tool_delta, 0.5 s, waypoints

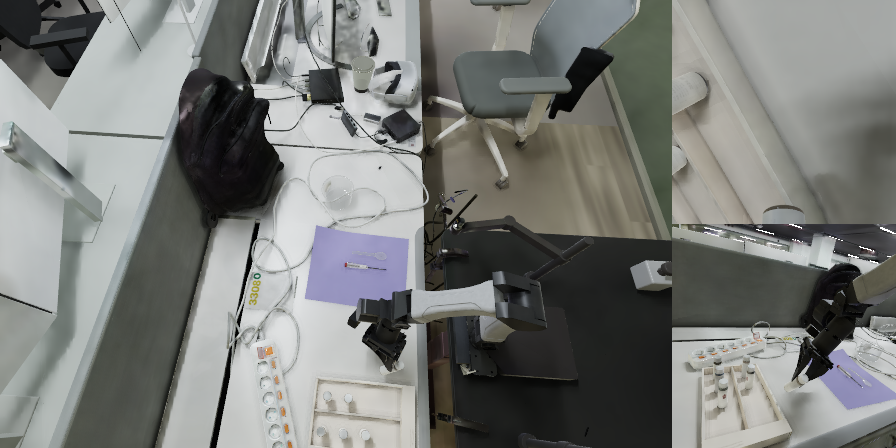R 156 1053 105, -18 86 -48, 54 49 69, 20. Camera 1155, 0 89 45, 100 0 0

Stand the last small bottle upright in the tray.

R459451549462477564480
